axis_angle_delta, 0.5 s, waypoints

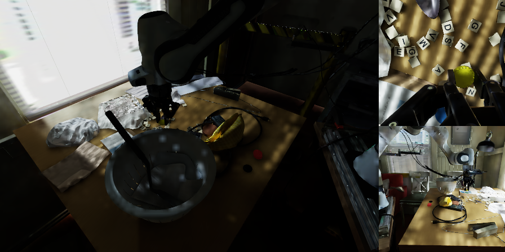R 704 -23 91, 2 -1 -100, -99 12 -2, 30. Camera 479 472 530, 18 -73 -65, -97 -25 1

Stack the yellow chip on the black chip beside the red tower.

position: -20.0 4.0 2.1; rotation: 0.04 0.04 -1.00 23.6; gripper: 0.0
